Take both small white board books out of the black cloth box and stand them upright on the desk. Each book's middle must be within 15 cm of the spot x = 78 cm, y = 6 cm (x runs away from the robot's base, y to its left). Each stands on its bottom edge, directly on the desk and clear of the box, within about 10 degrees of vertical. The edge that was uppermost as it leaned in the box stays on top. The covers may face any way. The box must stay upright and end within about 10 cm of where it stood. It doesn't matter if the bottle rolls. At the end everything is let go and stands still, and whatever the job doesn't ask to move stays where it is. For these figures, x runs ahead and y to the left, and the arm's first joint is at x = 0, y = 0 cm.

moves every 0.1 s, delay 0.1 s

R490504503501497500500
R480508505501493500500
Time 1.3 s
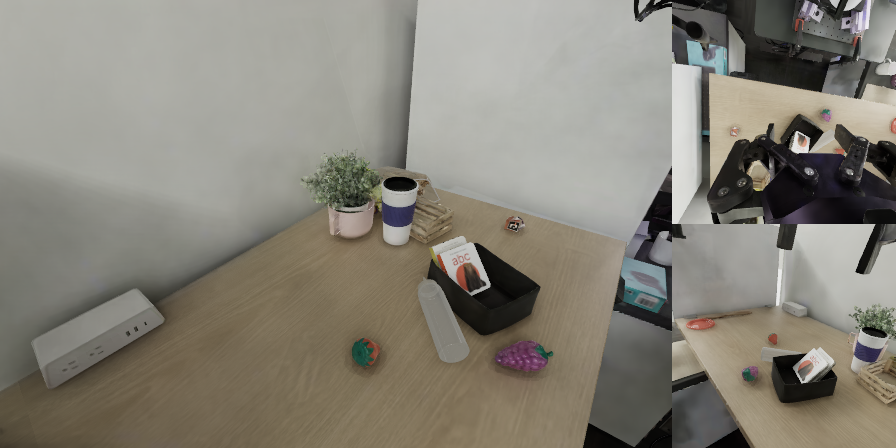C533 R627538366493599487447486416088e687448273

R459517511502486500500
R442525517503479500500
R428532522503475501500
R421536526503473500500
R420540528503472500494
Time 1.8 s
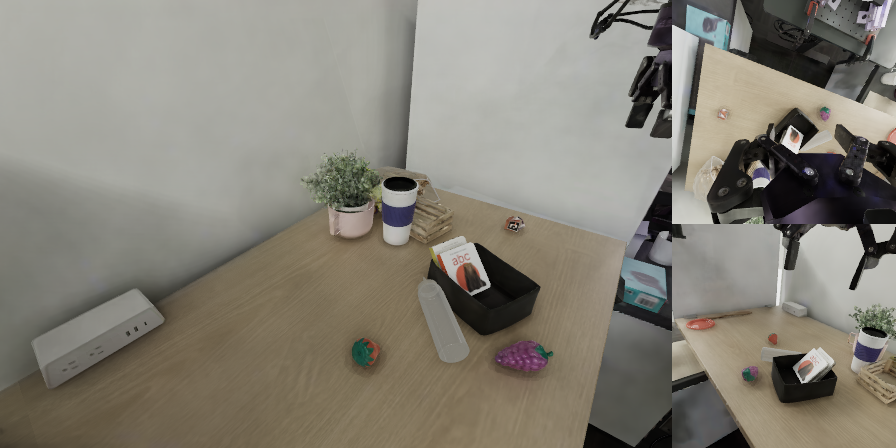C533 R612545369495599490465489407088e678448280

R420542530503471500494
R421545530504471500495
R422547530504471500500
R424550529504471501500
R426553528503470501500
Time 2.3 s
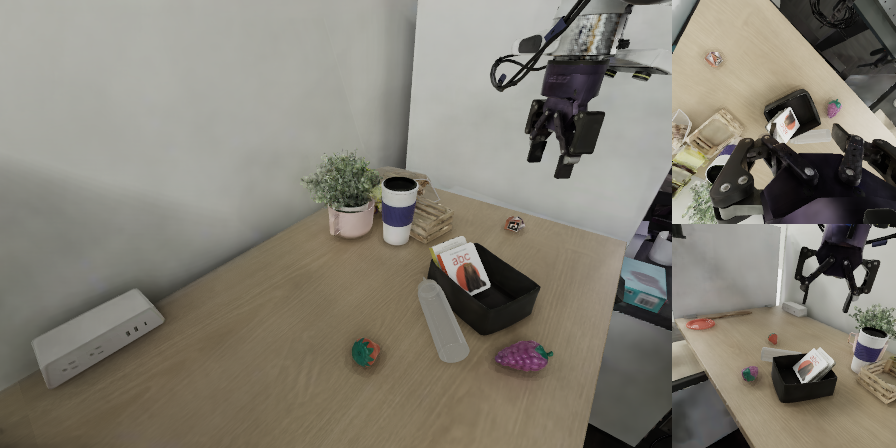C533 R584562377499600494500494400082e654453294

R431557527503471501500
R436560526503472501500
R446557523503475501495
R455553520503478502495
R467541516502483502500
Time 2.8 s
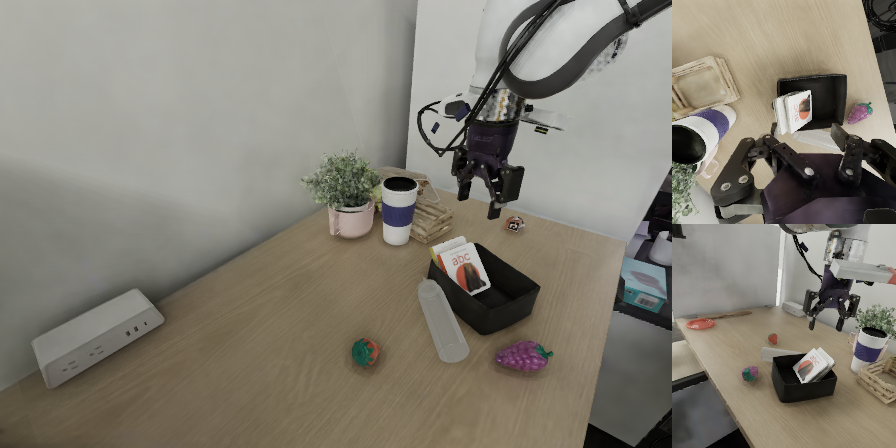C533 R563584384502600498534498406078e634465304

R475530514501487502500
R483515511500492503500
R489505510500495503500
R492499508500497503500
R494497506499498503500
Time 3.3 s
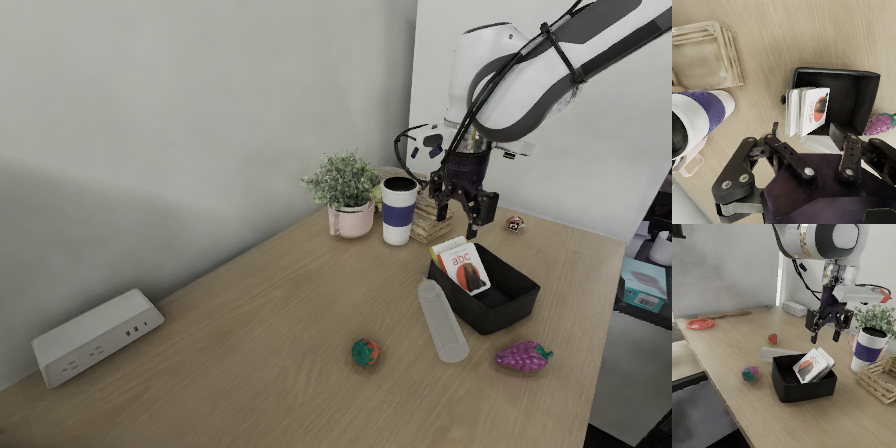C533 R557594386502600500546499411076e627473309

R494497504499499503500
R494498503
R495499503
R497500502
R498501501
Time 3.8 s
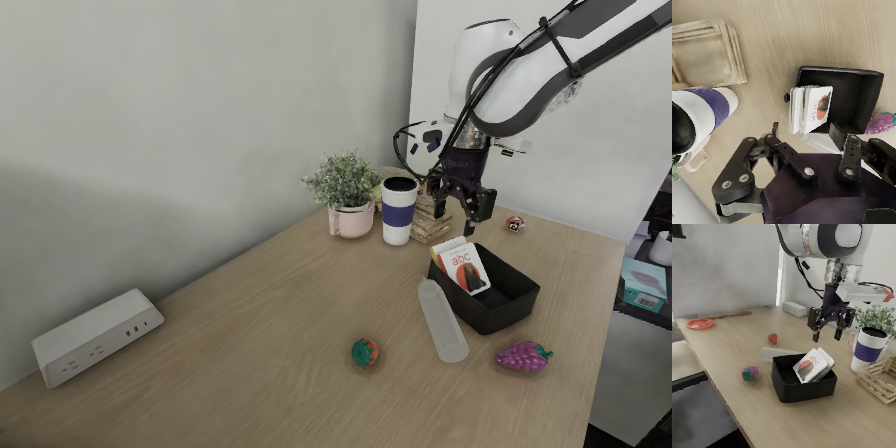C533 R556593388500600500547500411076e627473309

hold
hold
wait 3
R505509497
R510519495
R512534494500502500500
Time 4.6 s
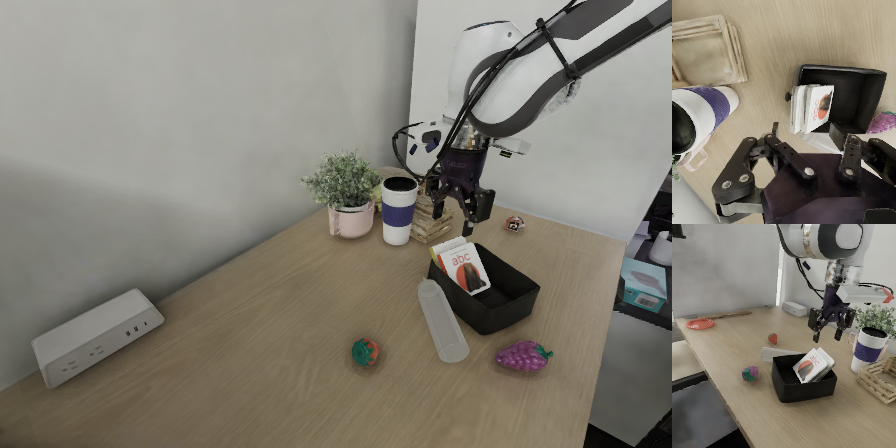C533 R556594388500600499547500412076e627474310

R514544492
R511534493
R508528495500502500500
R505522496
R506513492
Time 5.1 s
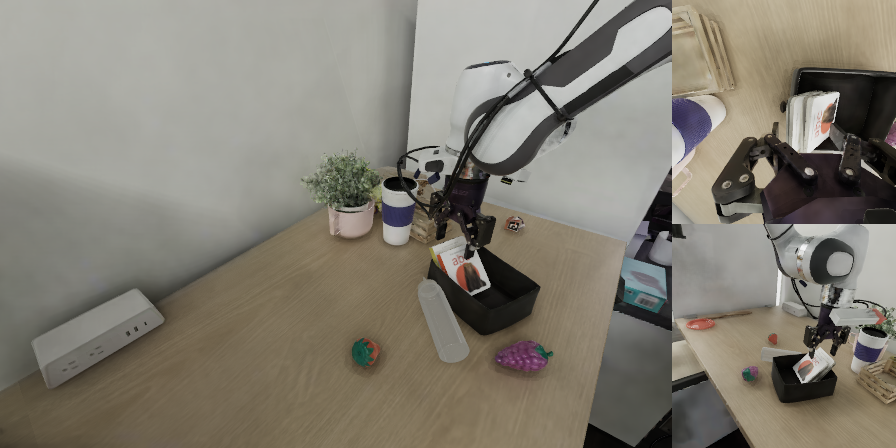C533 R558607387500600499545499411076e624477312

R508507487
R511498482
R513491478
R515485475
R517481471
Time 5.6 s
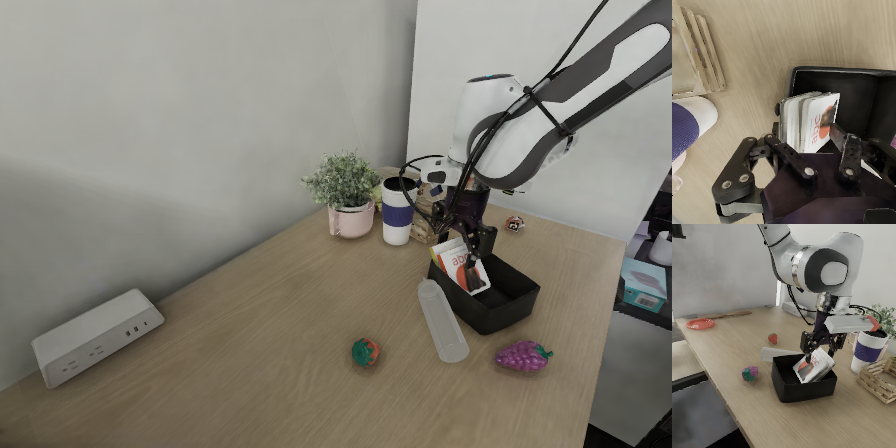C533 R559611384499600499545499411076e624477312

R519481469
R520483467
R521487467
R520491468
R517493475501502498490
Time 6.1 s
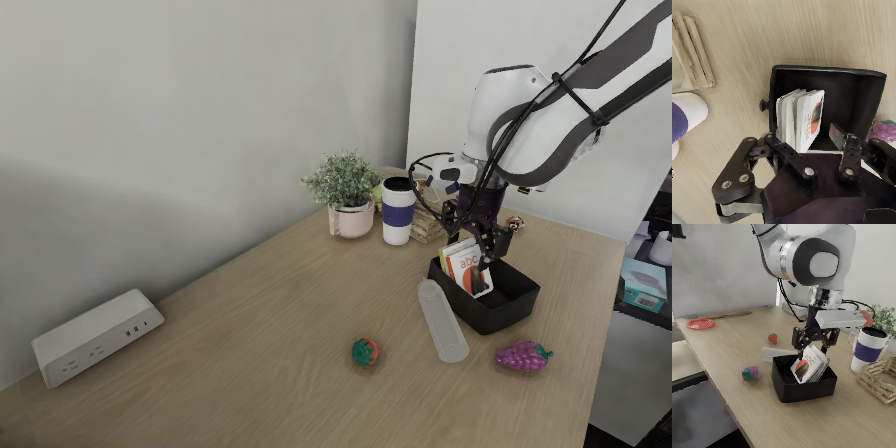C533 R562607377499600499545500411076e627472308

R514494481501502498490
R512494487501502499460
R510495490502502499460
R510495492502502499460
R509495492501502499460
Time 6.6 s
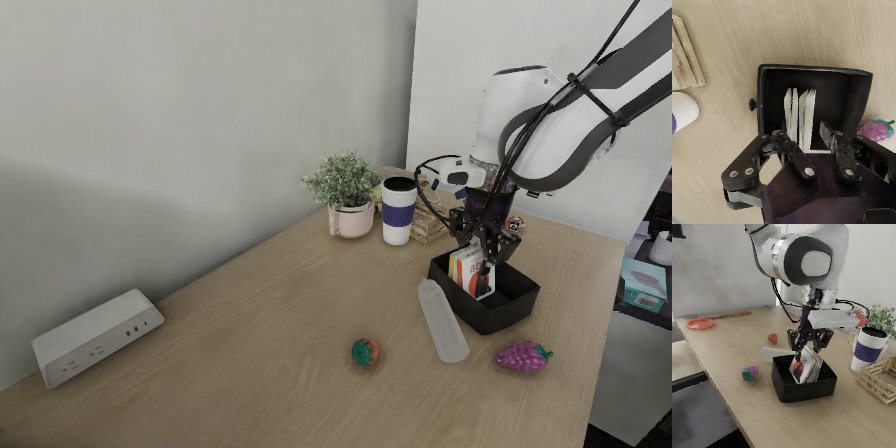C533 R564607374499600499545499411047e628470307

R509494492501502499460
R508495492501502498468
R508495492501502498474
R508495492501502498474
R509494493501501499474
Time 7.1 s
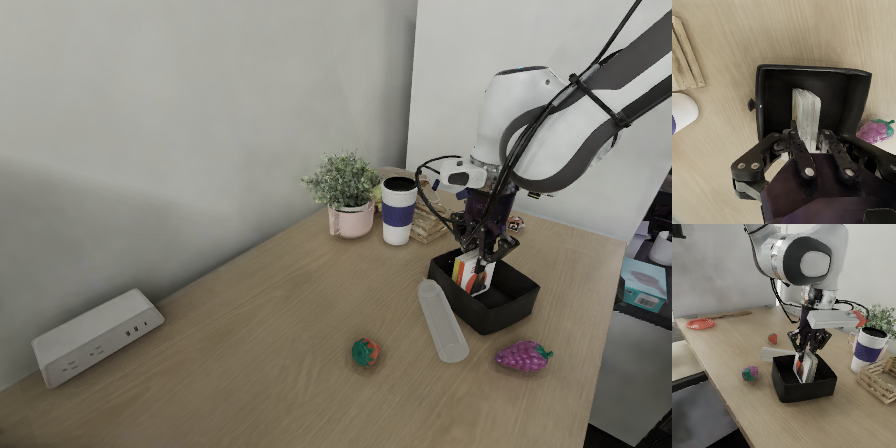C533 R564607373499600498545499410026e629469306

R508493496
R507484500
R507475504
R506460504
R506448503
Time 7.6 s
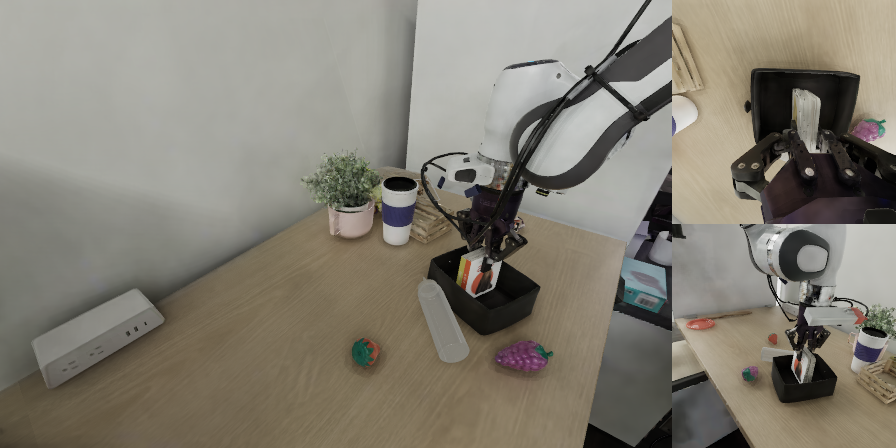C533 R566604372499600499544500410026e631467304

R505442500
R505441498
R505458497
R504476498
R504491499
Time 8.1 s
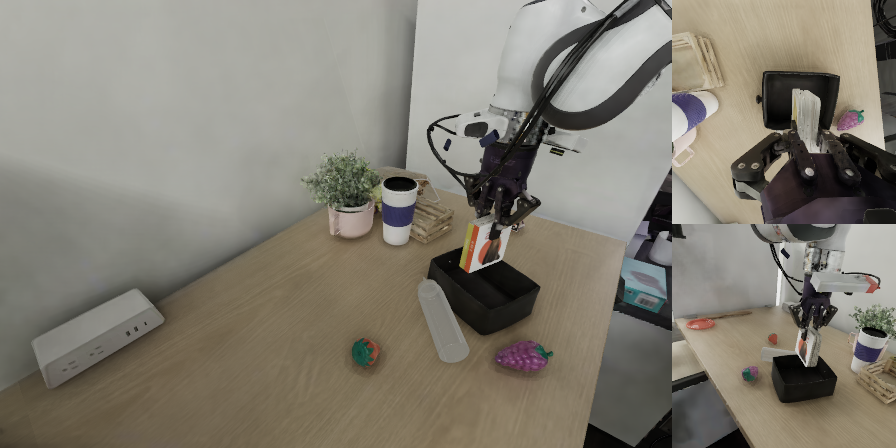C533 R567586373498600500544501410026e639460300

R504498500
R503500500
R502498501
R501498501
R500498502
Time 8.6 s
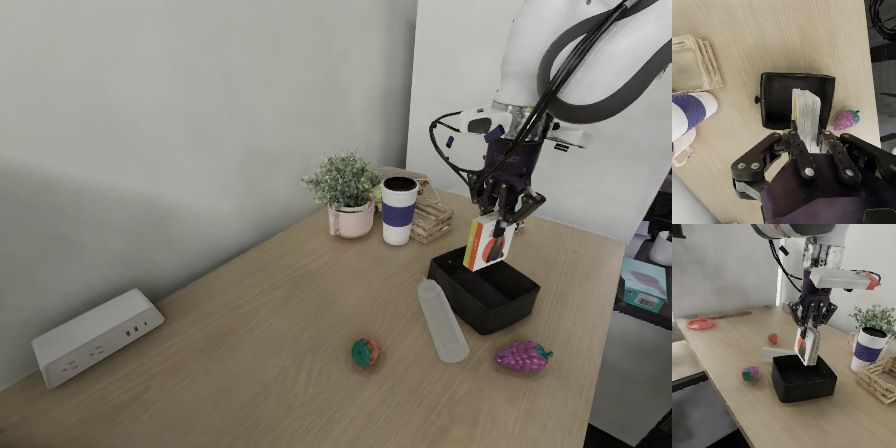C533 R568585372499600499544500410026e640459299

R499497502
R498497502
R498498502
R498499501
hold
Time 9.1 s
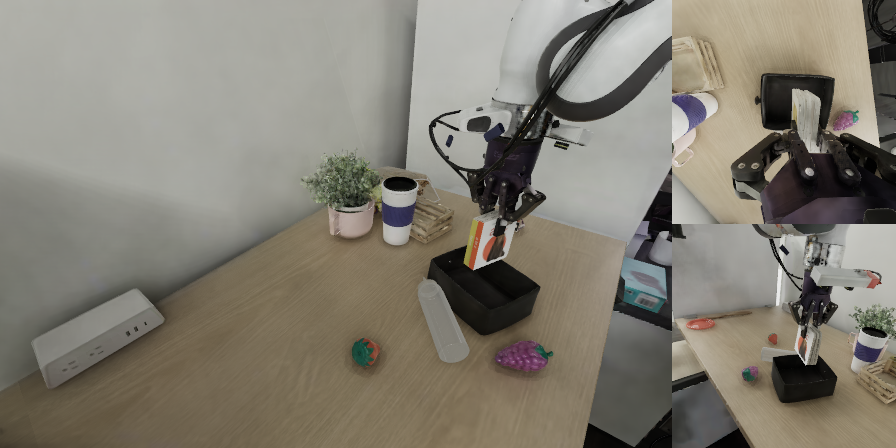C533 R568585372499600499544500410026e640459299

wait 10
R490501501
R481501501
R462501503
R446501504
R431503505
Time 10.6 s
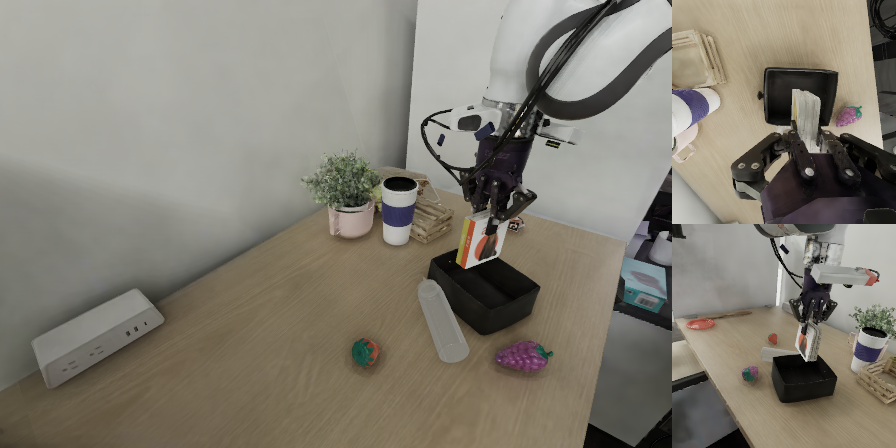C533 R563584372499600500544500410026e637461300

R423504506
R419506508499501499490
R417506510
R417510511
R416514512
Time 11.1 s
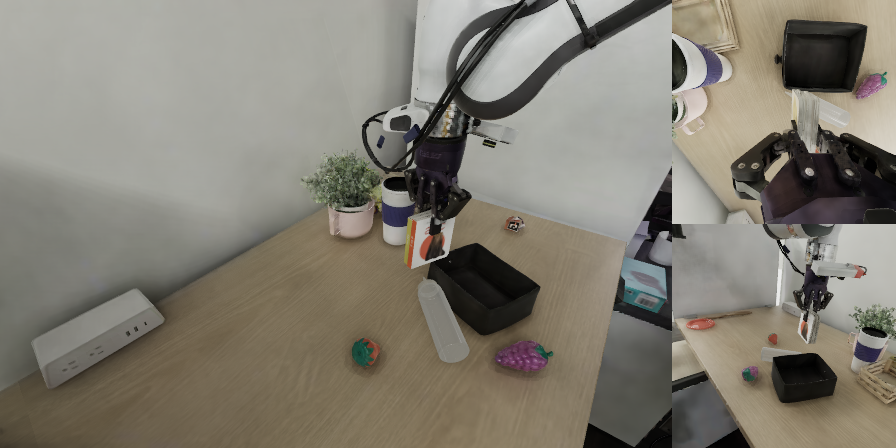C533 R537583373501600500544500410026e623473304

R429531511498500500490
R442546510
R462555509
R476556508
R485545507498501502490
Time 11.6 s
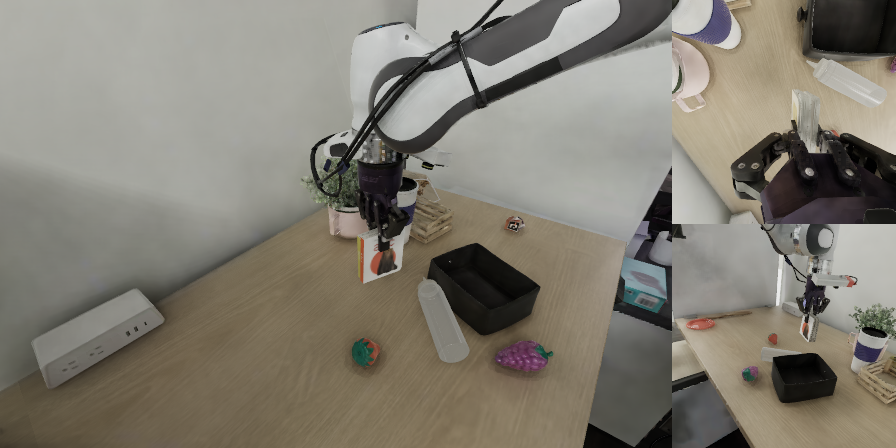C533 R517595375503600500544499410026e610494309

R488532506498501503490
R489520506498501504490
R490514505498501505490
R491510505498501505490
R492510504498501505490
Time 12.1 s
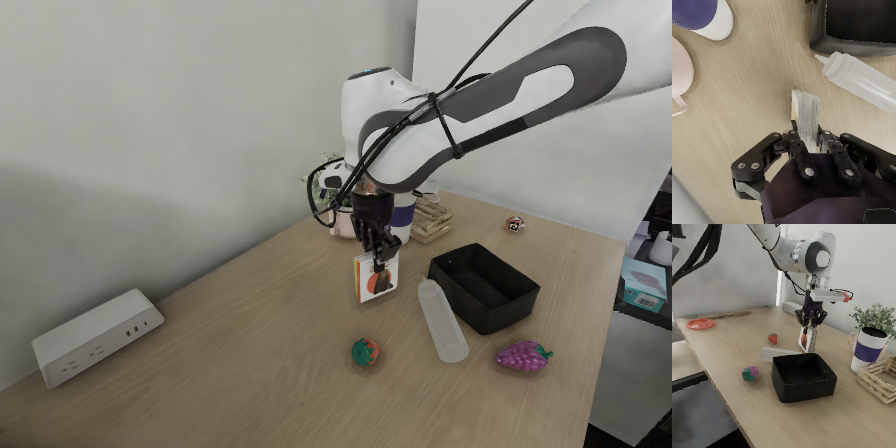C533 R516606375505600500545498411026e607503311

R492507503498501505490
R493506503497501505490
R493504503497501505490
R493503503497501505490
R492503502497501505490
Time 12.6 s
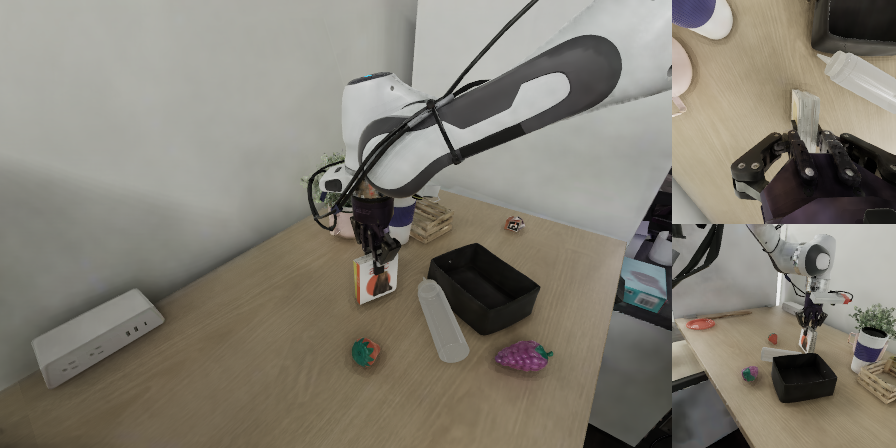C533 R516608376505600500545498410026e606504311

R492503502497501505490
R494503502498501504490
R496502502
R498501501
hold
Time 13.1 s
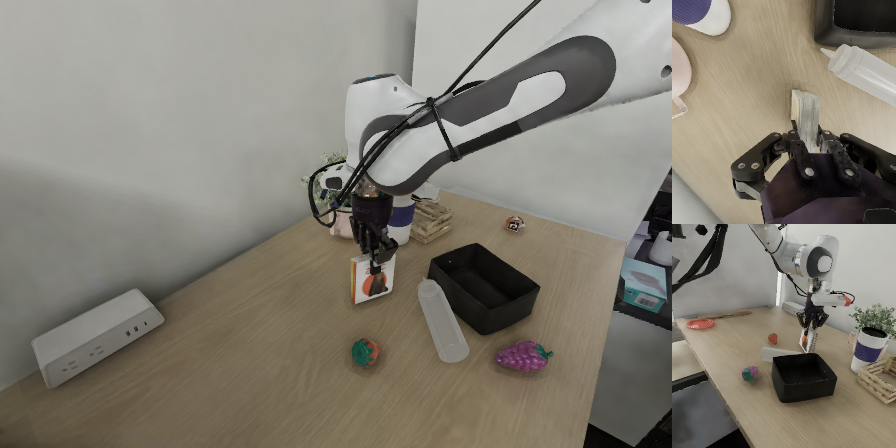C533 R514608376501600498542498409026e607505313

hold
hold
hold
hold
hold
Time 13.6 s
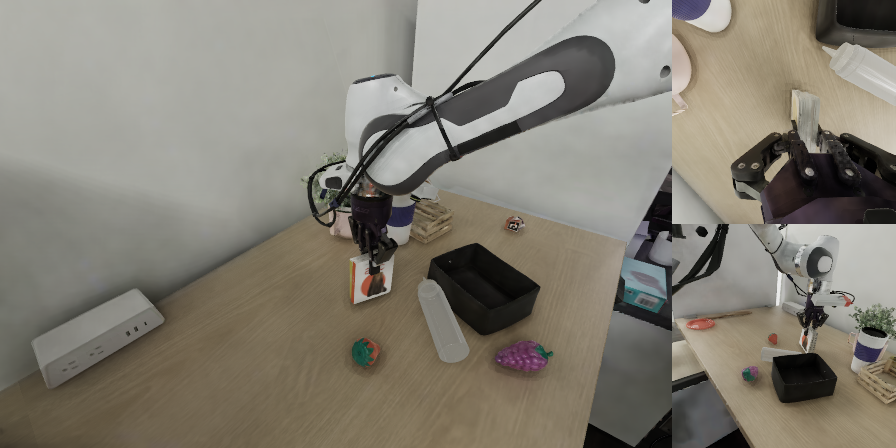C533 R514608376500600498543498410026e607505313

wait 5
R501500500500500499514
hold
hold
R501499500500500499496
R502500499500500499490
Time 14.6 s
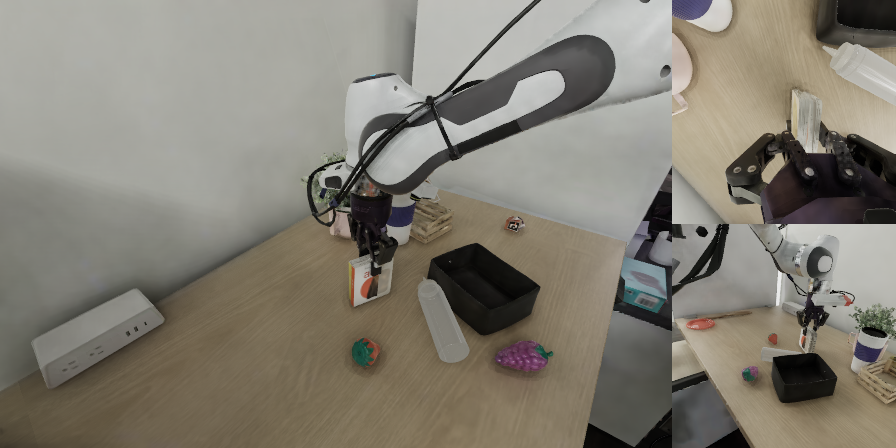C533 R514608376500600498543498410039e607505313

R502500499500500499493
R502500499
R502500499
R502499499500500499532
R502499500500500499532
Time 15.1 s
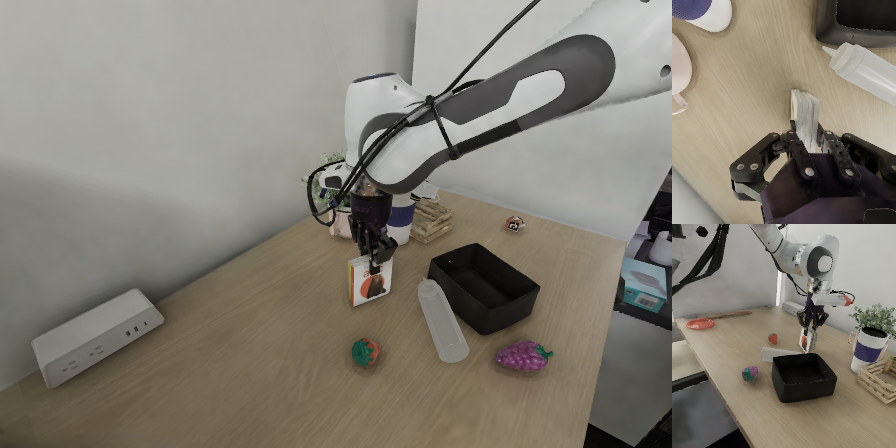C533 R514608376500600498543498410032e607505313

R501499500500500500528
R500499500500500500519
R500499500500500500509
hold
hold
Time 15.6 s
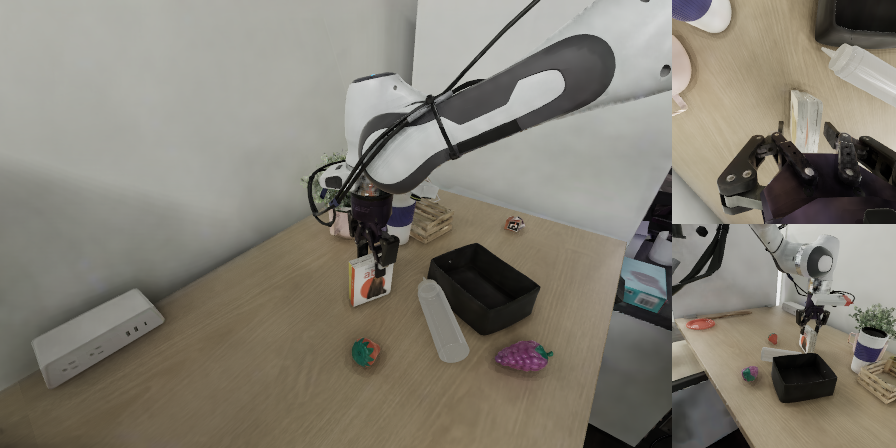C533 R514608376501600498543498410062e607505313

R500493500500500500526
R500487500500500500526
R501469500500500500523
R501452499500500500513
R502434499
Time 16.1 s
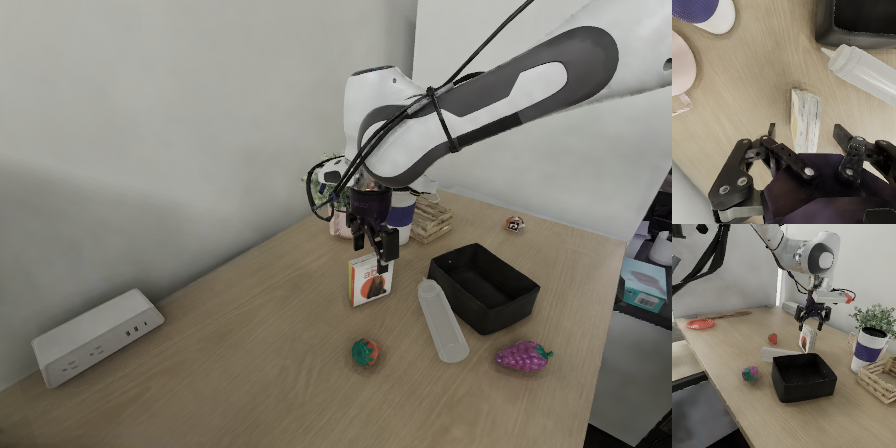C533 R514604377500600498544498410087e607503313

R503423498
R504443498
R505467498
R505490499
R505503500
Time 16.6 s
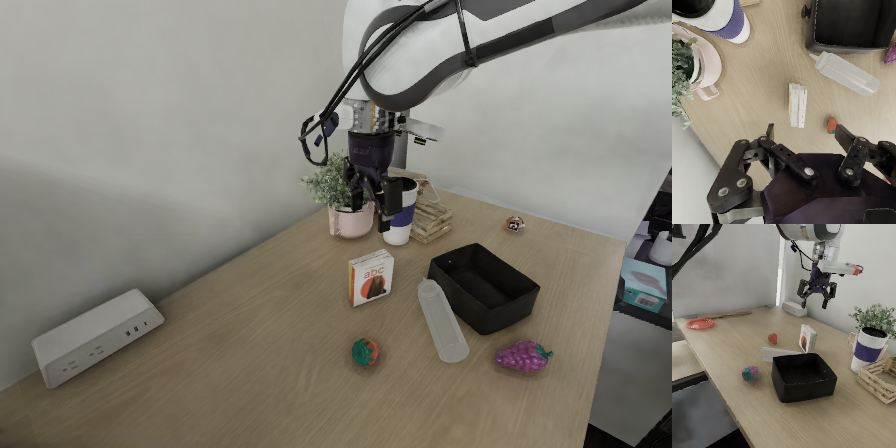C533 R513582376499600497544498410089e610495311

R504506500
R504506501
R503504501
R502502501
hold
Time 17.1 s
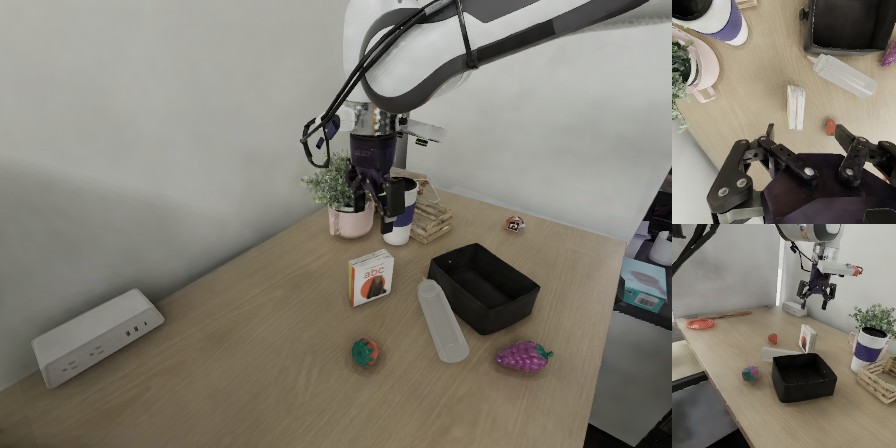C533 R514583376501600497544497410089e610495311

hold
R498499501
R498499500
hold
hold
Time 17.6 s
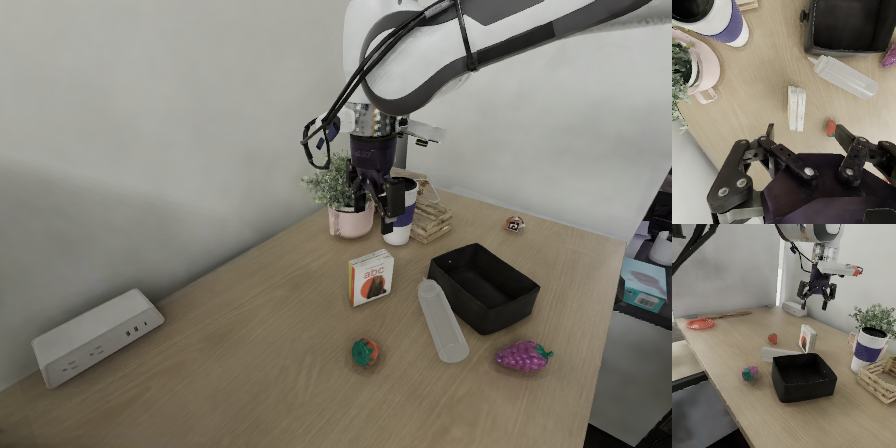C533 R514583376501600498544498410089e610495311

hold
hold
hold
hold
hold
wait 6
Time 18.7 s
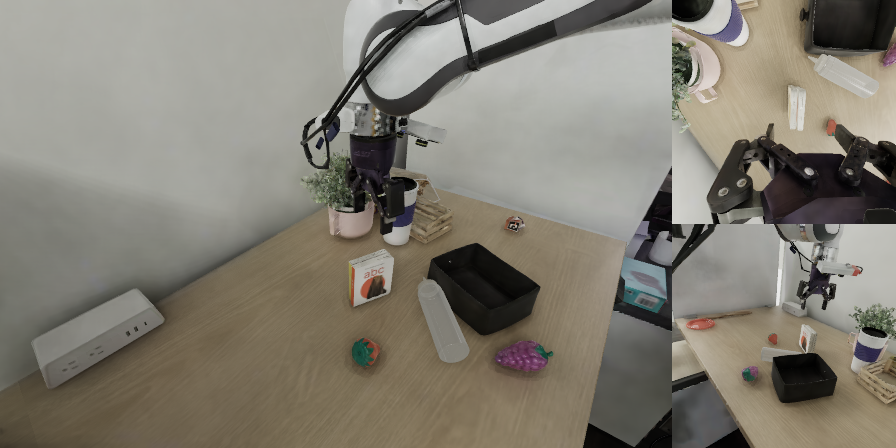C533 R514583376501600498544498410089e610494311

hold
hold
hold
hold
hold
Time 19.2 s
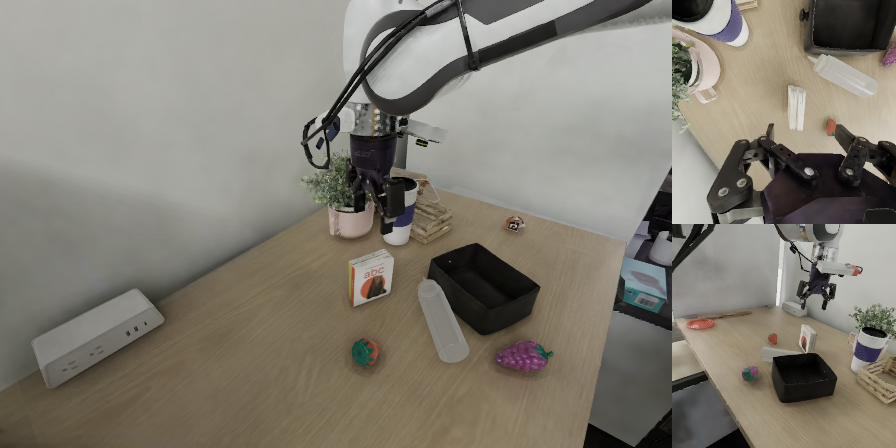C533 R514583376501600498544498410089e610494311

done
